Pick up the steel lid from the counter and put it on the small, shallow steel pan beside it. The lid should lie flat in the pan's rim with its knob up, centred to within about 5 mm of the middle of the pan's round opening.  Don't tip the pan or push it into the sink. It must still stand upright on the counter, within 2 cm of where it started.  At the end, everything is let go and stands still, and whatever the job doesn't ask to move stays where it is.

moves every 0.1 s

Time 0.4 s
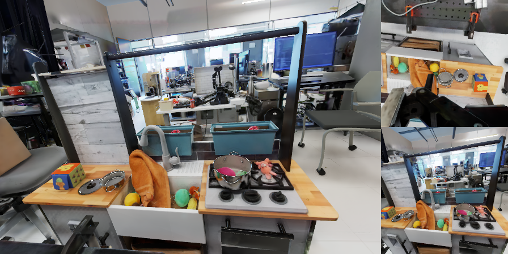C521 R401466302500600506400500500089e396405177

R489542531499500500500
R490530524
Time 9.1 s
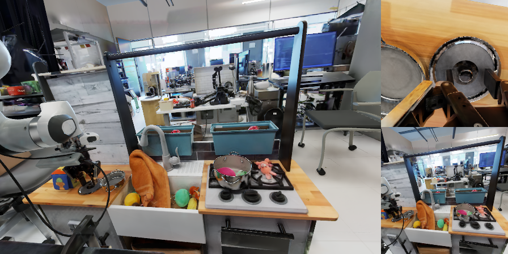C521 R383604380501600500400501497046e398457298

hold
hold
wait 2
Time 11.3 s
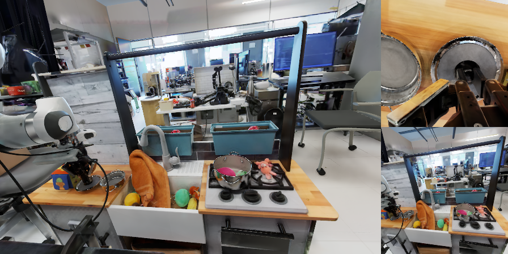C521 R380599382501600502400501495018e397454297

R521450489498502500490
R527463488497503501490
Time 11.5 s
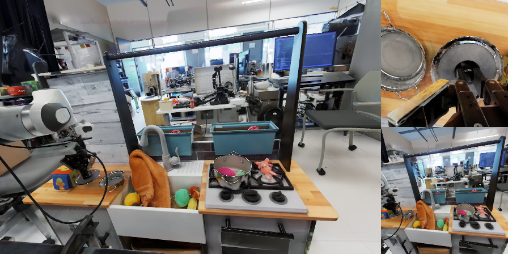C521 R383593383501600503400501495018e397449296

R526475487496502501490
R519485486496501501490
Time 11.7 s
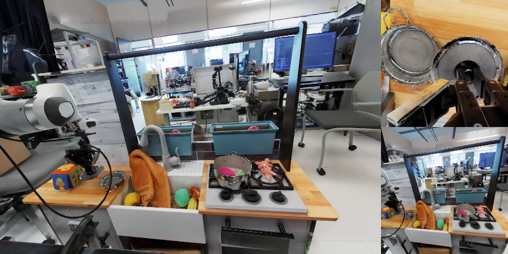C521 R388590384502600503400502496018e399447295

R511489486496501502490
R506490486496501502490
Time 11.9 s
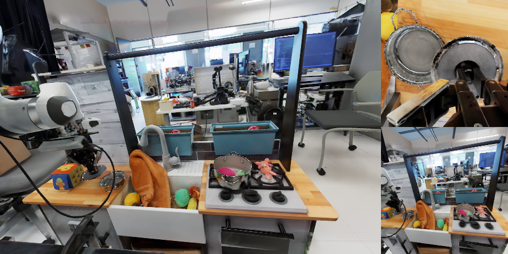C521 R390590384502600503400502496018e400447295

R505489487496501502490
R505489488496500502490
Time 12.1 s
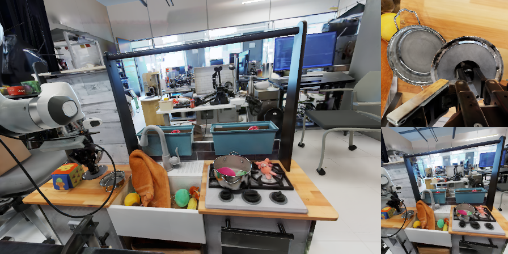C521 R391590383502600503400502496018e401446295

R503489488496500502490
R501489488497501502490
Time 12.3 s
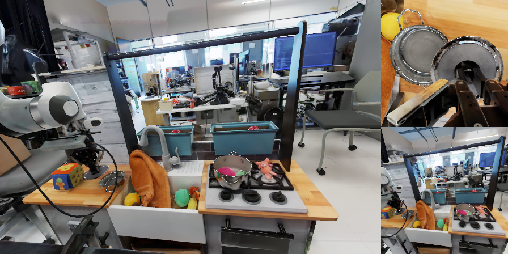C521 R392589383502600503400502496018e401446295

R499490489497501502490
R498490488497501502490
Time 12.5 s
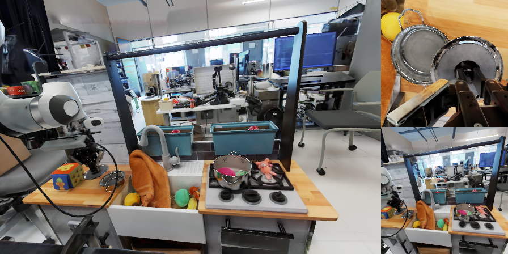C521 R392589383502600502400502496018e401446295

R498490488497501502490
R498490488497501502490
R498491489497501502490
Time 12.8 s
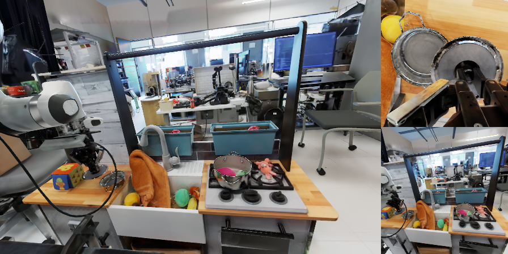C521 R392588382502600501400502496017e401445294

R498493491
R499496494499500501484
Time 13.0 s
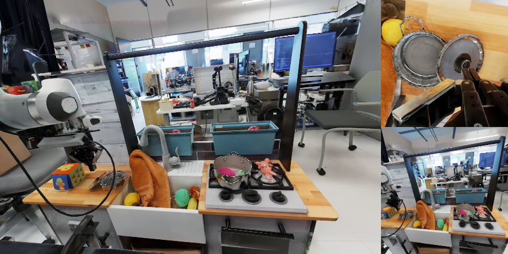C521 R391587381501600500400501497003e402444294

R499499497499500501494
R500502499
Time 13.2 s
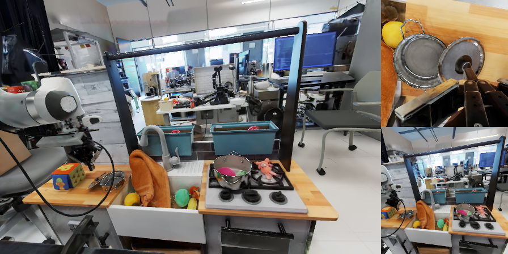C521 R391586380500600500400500497000e402443293

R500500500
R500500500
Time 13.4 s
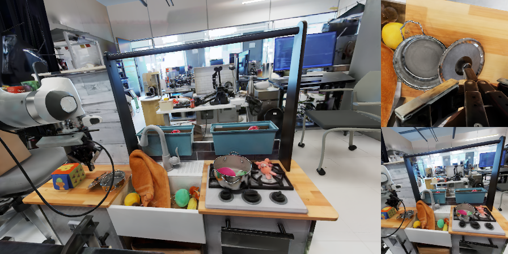C521 R391586380500600499400500497000e403443293

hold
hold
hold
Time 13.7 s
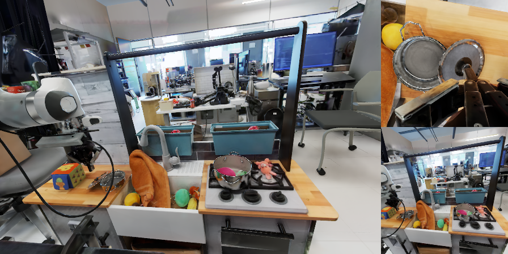C521 R391586380500600499400500497000e403443293

hold
hold
R499503502499496498514
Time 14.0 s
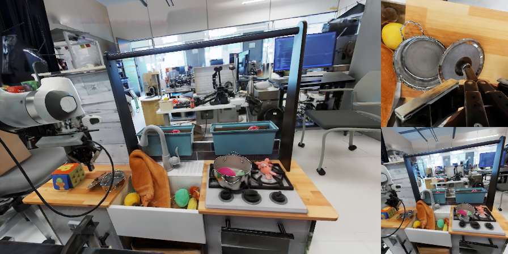C521 R391586380500600499400500496001e403443293

R497506503498492495513
R495510505497488492523
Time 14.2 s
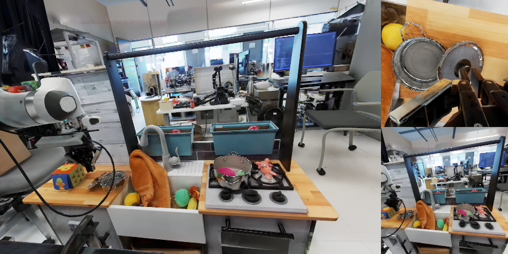C521 R391586379501600498400500493013e402443293

R494513509496484489514
R495517512496481486526
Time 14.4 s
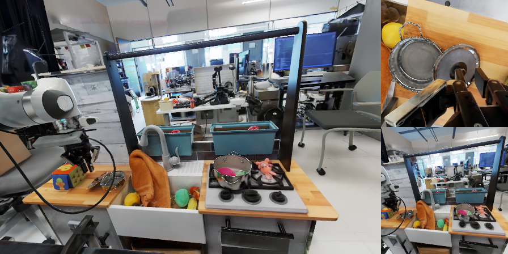C521 R389587378504600495401503485026e400443294

R497520515496478485517
R500523517495477484512
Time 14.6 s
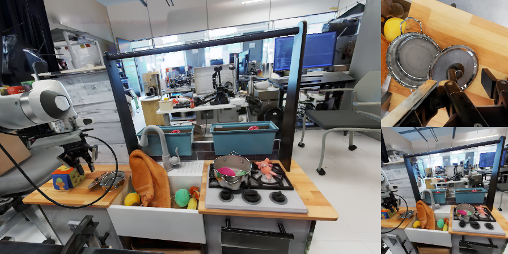C521 R387588378510599493404508475039e397446294

R501524518495476483500
R503525519496476483500
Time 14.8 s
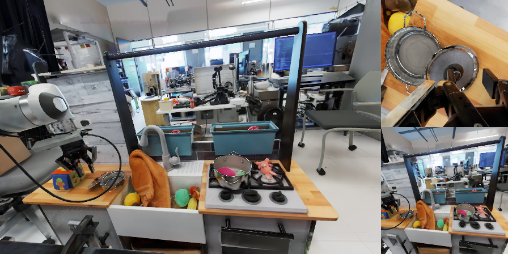C521 R386590378517598491408513464041e394449295

R504525519496475483500
R506524518497476484500
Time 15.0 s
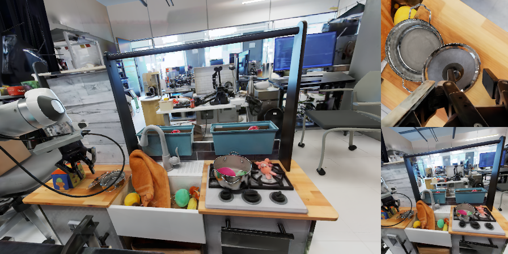C521 R386593379525596490414517452041e390452296

R507523517497479485500
R508519517499484487500
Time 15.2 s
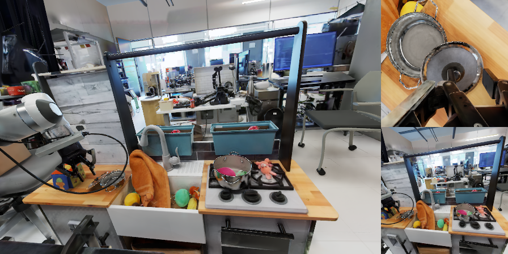C521 R386595379530595490420520444041e388455297

R509516516499485488500
R509515516499485488500
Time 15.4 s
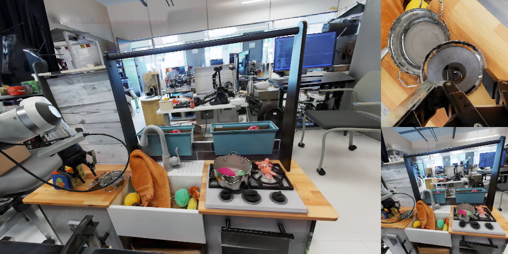C521 R387597379534593491424522439041e386458297

R508512515500488490500
R507511514501491492500
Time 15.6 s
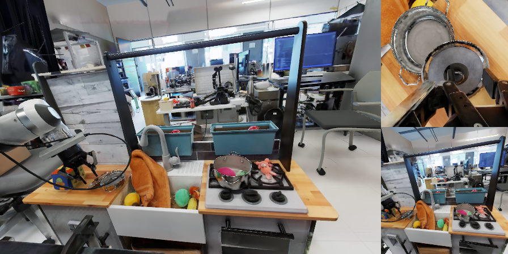C521 R387598380537592491428523435041e386459297

R506511513502494493500
R507510513502495494500
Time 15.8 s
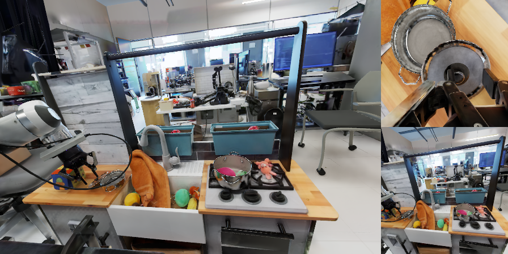C521 R388598380538592492429524433041e385460297

R507510513502496495500
R506509513502496495500
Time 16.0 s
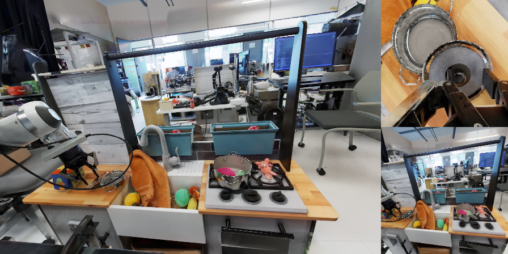C521 R388599380539592492430524433041e385461297

R505508512502497495500
R504507512503497495500
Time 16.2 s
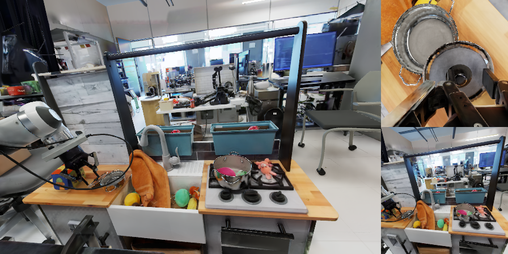C521 R388599380539592492430524433041e385461297

R503506512503497495500
R503506512503497495500
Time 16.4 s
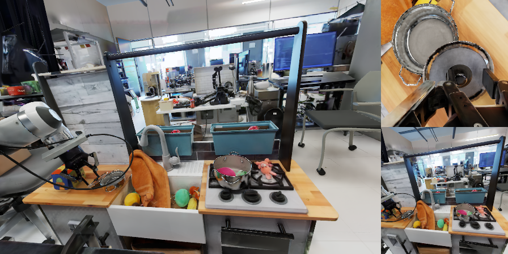C521 R389599380539592492430524432041e385461297

R503506512503497496500
R502506510502498496500
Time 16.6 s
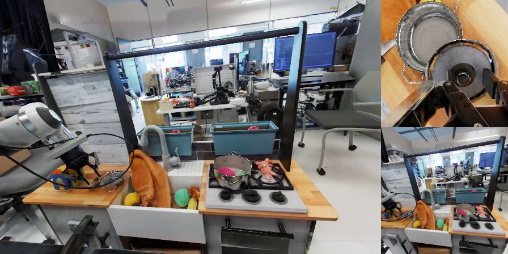C521 R389600381541591493432526431041e384462297

R501505507502500497500
R501503505
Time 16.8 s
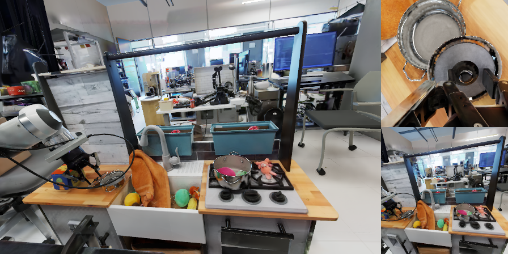C521 R389601382543590494433527431041e384464297

R500501503
R501499501
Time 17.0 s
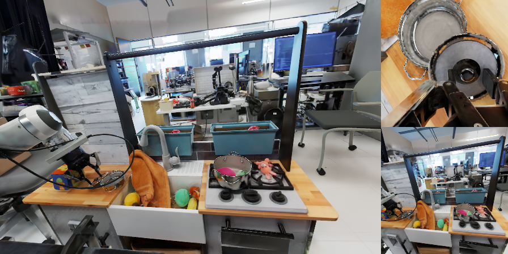C521 R389601383543590495433528431041e383465297

R501498499
R501498498
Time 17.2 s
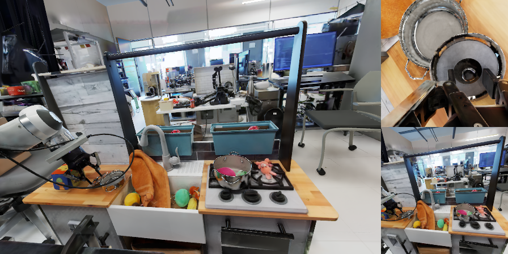C521 R389601383543590495433529432041e383465297

R500499498
R500499498
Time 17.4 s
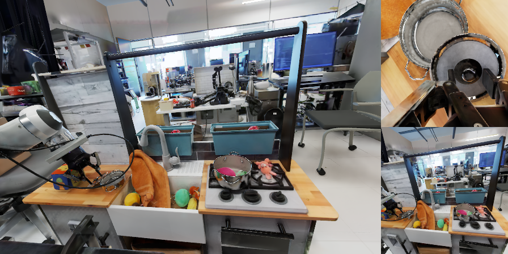C521 R389601383543590495433529432041e383465297

R500499498
R500499498
R500499498
R500499498
R500497498500500501492
R500495499500500501492
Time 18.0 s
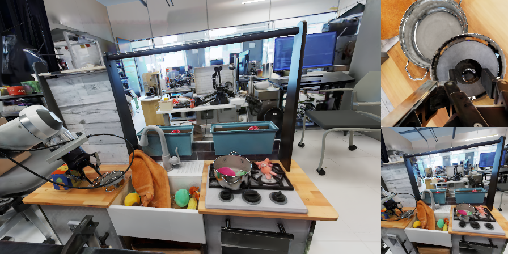C521 R389601383543590495433529432036e383465297

R500495499500500501495
R501496498
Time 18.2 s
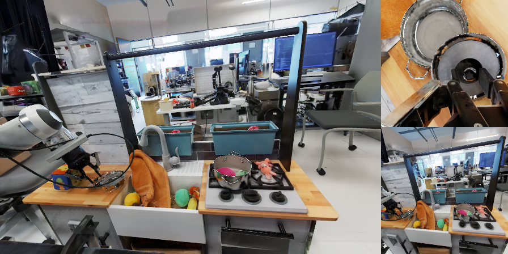C521 R389601384543590495433529432033e383465297

R501496497
R501497497
R500497497
R500497497
R500497497
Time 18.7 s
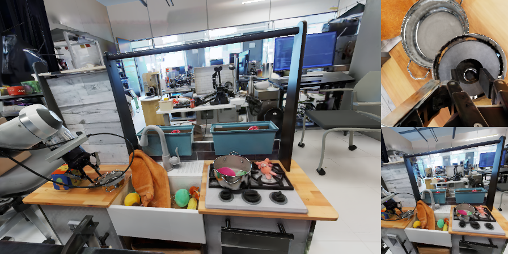C521 R390600384543590495432529432034e384465297

R500497497
R499498498
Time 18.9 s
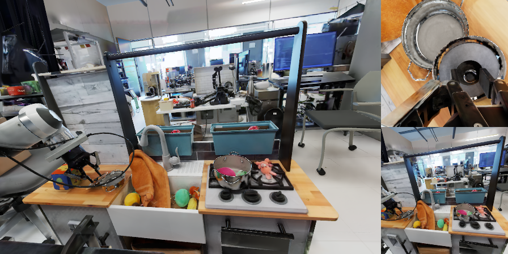C521 R390600383543590495432529432034e384464297

hold
R498501500
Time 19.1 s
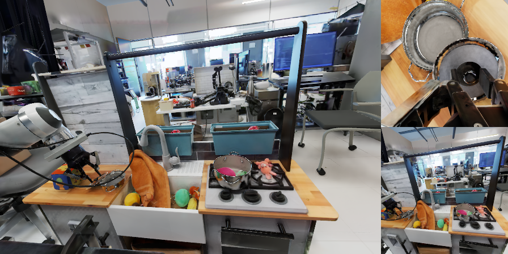C521 R390599383543590495432529432034e384463297

R498502501
R498502501
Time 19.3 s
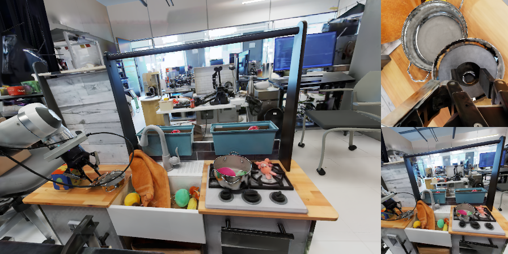C521 R390599383543590494432528432034e384463297

R499502502
R499502502
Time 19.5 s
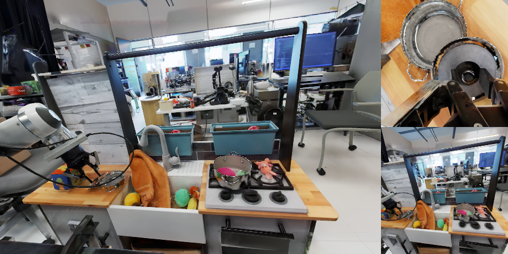C521 R390599383543590495432528432034e384463297

R500502502
hold
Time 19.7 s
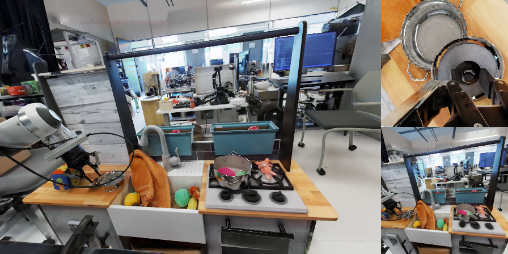C521 R390599383543590495432528432034e384463297

hold
R500502501500499500494
R500502501500499500494
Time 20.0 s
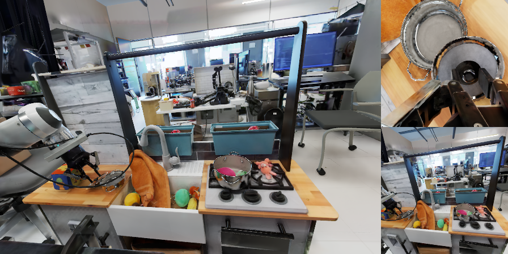C521 R390599383543590495432528432030e384463297

R500502501500499500468
R501502500499499500472
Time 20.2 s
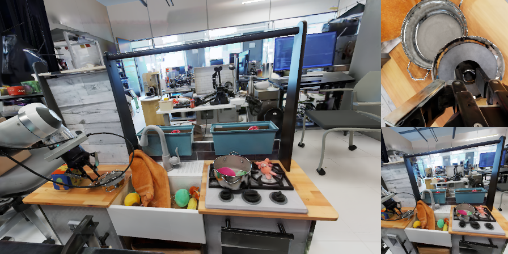C521 R389599383543590495432528432021e384463297

R501502500499499500476
R501502500499499500482
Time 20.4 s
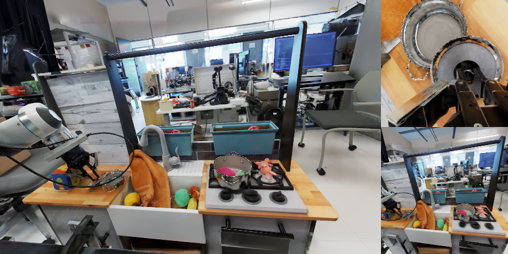C521 R389599383543590495432528432018e384463297

R501502500500500500482
R501502500500500500482
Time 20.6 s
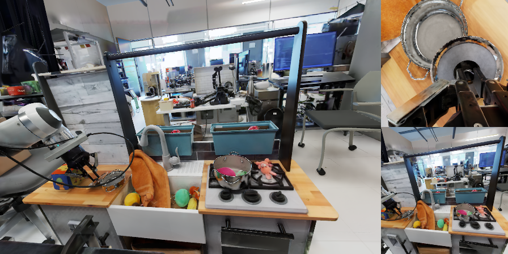C521 R390599383543590495433528432018e384463297

R501502500
R501502500
R501502500
R501502500
R501495500
R500487500
R500485500501503503490
R500482500502506506490
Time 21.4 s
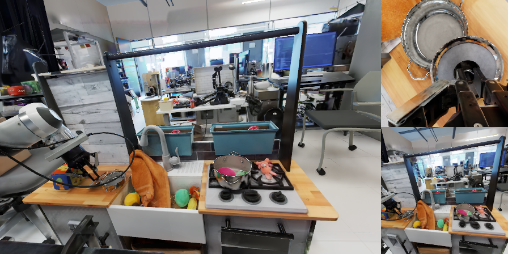C521 R390599383542591495432528432018e385463297

R499479499503510510490
R497476497504514513490
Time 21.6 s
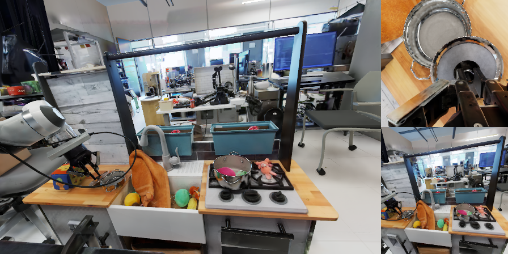C521 R391598385538593496429526435018e387462298

R496474495505517515490
R495473493505519516490
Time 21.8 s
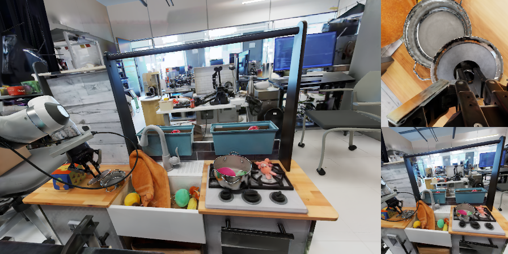C521 R391597385530595496423522440018e391459298

R496474491505520517490
R496474490505520517490
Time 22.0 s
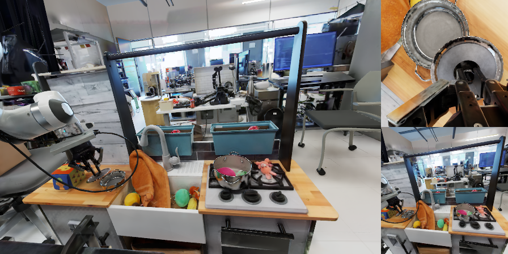C521 R391595386522597496416517448018e394456297

R498476489505520517490
R499477489505519516490
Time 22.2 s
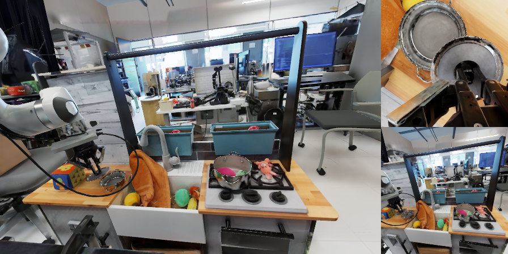C521 R392593386513599498411511455018e399453297

R499479488504518514490
R498480489503516513490
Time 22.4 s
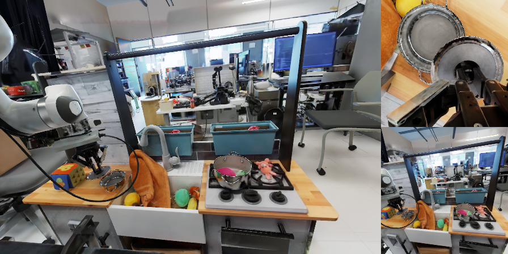C521 R393592386506600499408506462018e403451296

R496483489502512509490
R494485490500508505490
